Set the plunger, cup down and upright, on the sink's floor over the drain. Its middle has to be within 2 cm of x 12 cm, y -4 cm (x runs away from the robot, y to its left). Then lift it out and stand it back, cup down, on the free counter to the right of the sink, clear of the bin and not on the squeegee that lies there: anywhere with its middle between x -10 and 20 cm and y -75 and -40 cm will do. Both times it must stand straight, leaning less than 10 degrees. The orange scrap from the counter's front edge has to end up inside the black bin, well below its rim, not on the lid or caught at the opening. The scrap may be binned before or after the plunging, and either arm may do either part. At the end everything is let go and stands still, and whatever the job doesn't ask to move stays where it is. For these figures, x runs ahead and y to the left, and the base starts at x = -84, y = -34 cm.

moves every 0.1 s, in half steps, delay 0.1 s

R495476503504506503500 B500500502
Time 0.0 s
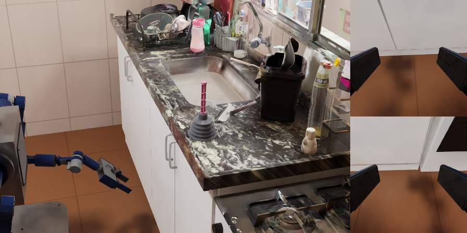C528 R486873576573566517523499403086e359824546 L445877765571569517522501403086e318825742 E500508

R489454506507510506500 L502496502
R483428511509516508494 L502496502
R479410512512522511494
R481400514514524509494
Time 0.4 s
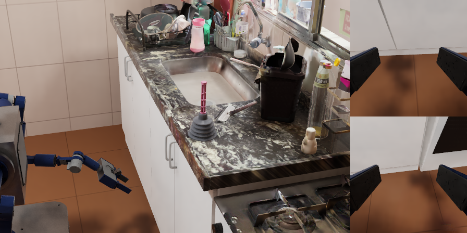C528 R483857578572569512510507401081e361825554 L445877765571569517522501402086e318825742 E500508

R481400514514524509495
R481400514514524511494
R480400516514524511495
R480398516514526511495
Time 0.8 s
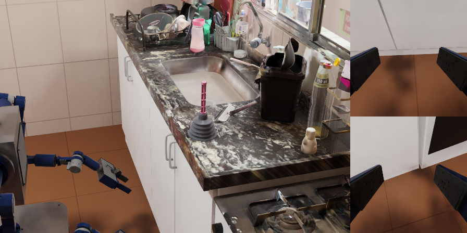C528 R479835580568573506490518402073e371821571 L445877765571569517522501402086e318825742 E500508

R480398516516526511500
R482398517516526511494
R482398517516526511495
R482396517516526511494
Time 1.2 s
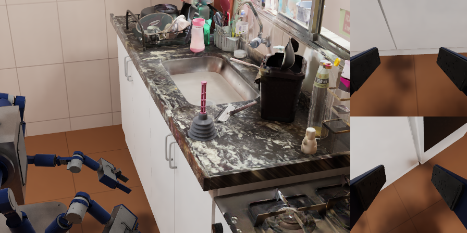C528 R475812582562578501467527410066e388810586 L445877765571569517522501402086e318825742 E500508

R480398518516528511495
R482396519516528509495
R482396517518526512500
R482396517518526512494
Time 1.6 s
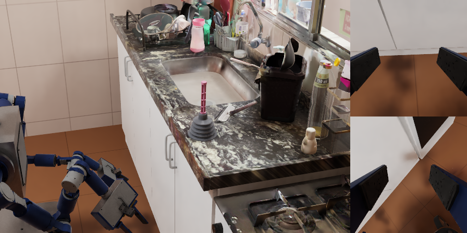C528 R471789585555583498445535424059e405790597 L445877765571569517522501402086e318825742 E500508

R482396517516528511495
R482396517516528511495
R482396517516526511495
R482396517516526511494
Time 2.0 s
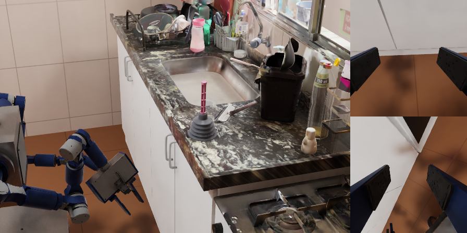C528 R467766589548588498427538443051e415765604 L445877765571569517522501402086e318825742 E500508

R480396516516526511500e496372540
R480396516516526511495e481368541
R480398518516526511495
R482396517514524511494
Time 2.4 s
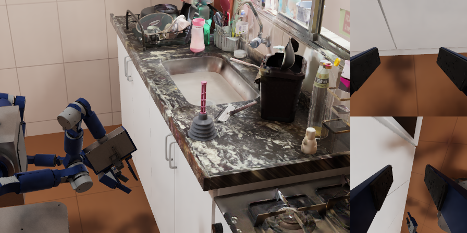C528 R463746591540591499415538464045e415741608 L445877765571569517522501402086e318825742 E500508

R482396517514522511500e474376499
R480396516514522511495e464376495
R480396518514522509500
R482396517514522509494
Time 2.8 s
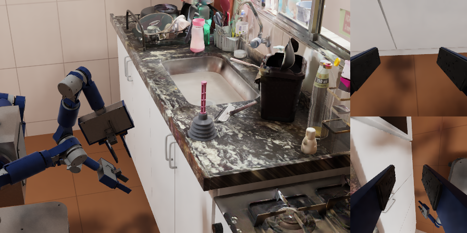C528 R459721595532595503406532490037e410711604 L445877765571569517522501402086e318825742 E500508

R481396514514522511495
R481398514514520511495
R481398514513518509495
R483418511509514506500
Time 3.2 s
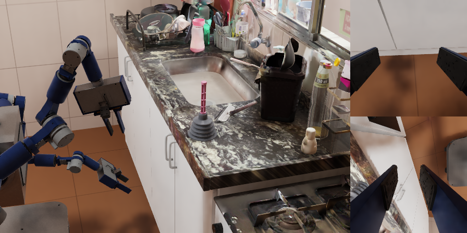C528 R455699598526596508404525511030e402688591 L445877765571569517522501402086e318823742 E500508

R484434509509510506500e474414448
R494464507505504503500
R500492502
R500504502 L500510500
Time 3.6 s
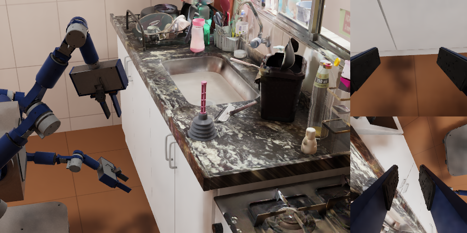C528 R454690599525596511404523517029e397674581 L445876765571568517522501402086e318820741 E500508

R499502504e497496495 L500512500
L500508500
L500506500
hold
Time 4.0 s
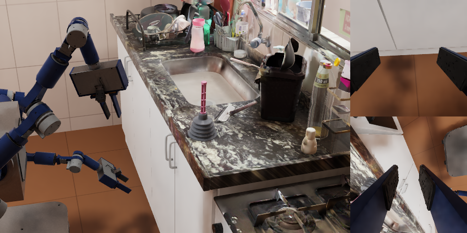C528 R454690599525596511404523517029e397674582 L445877765571569517522501402086e318820741 E500508

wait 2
B504501506
B509503511
B514505516
B517506519
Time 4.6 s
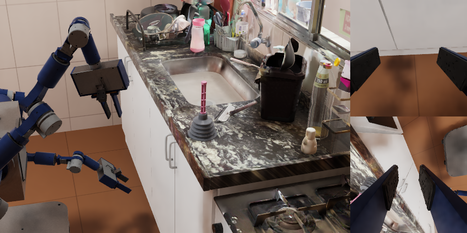C528 R455690602524596511404523515029e399674584 L445878767571569517523501403086e319820742 E500508

B518506520
B518506520
B517506520
B517507520
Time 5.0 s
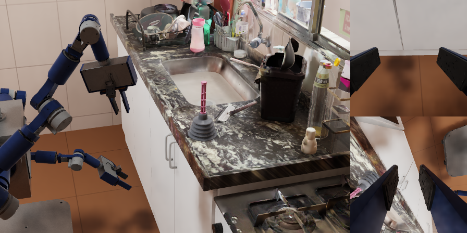C528 R461690609524596512403523511029e406674589 L444878774570569520527501404086e319820744 E500508

B517507520
B518507520
B518506520
B518506520
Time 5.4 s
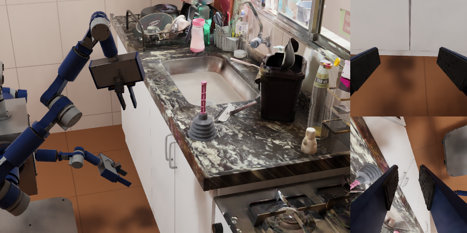C528 R467690617523596513403523508029e412674595 L443878782569569523530501405086e319820746 E500508

B518506520
B518506520
B518507520
B517507520
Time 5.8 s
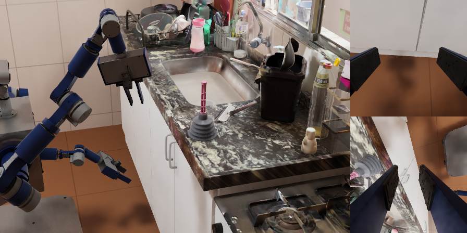C528 R471690624523596514403523504029e417674600 L442878788568569525534501406086e319820748 E500508

B517507520
B517506520
B518506520
B518506520
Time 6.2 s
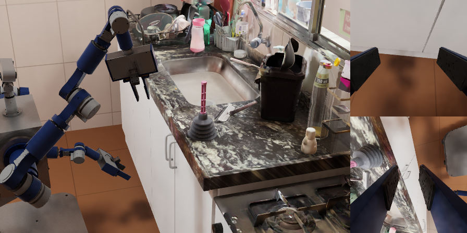C528 R476690634522596515403523500029e424674607 L440878796567569528538501407086e320820751 E500508

B518506520
B518506520
B518506520
B518506520
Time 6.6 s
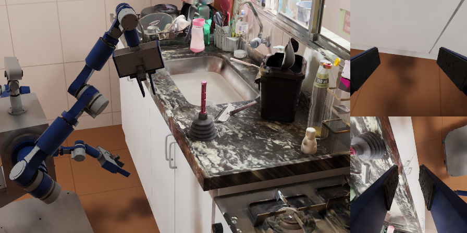C528 R480690641522596516403523497029e429674613 L439878802566569531541501409086e320820753 E500508

B518507520
B517507520
B517507520
B517506520
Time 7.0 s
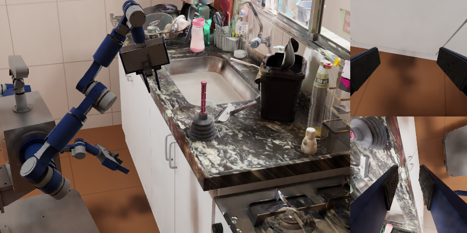C528 R485690650521596516403523493029e434674619 L436878809565569533544501410086e320820755 E500508

B518506520
B518506520
B518506520
B518506520
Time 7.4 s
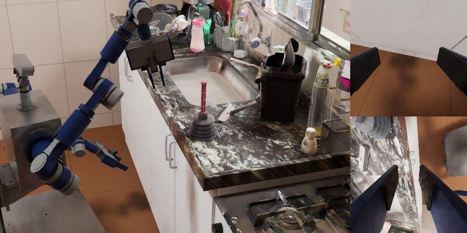C528 R489690660520596517403523489029e439674627 L434878817563569536548501412086e319820758 E500508

B518506520
B518506520
B518506520
B518506520
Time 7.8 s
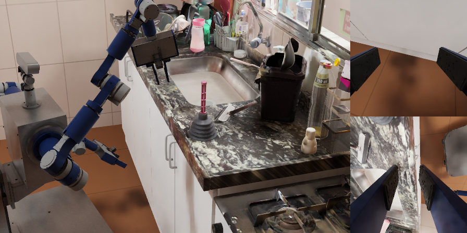C528 R492690669520596518404523485029e444674634 L431878823562569538552501414086e319820760 E500508

B517506520
B517506520
B517506520
B518506520
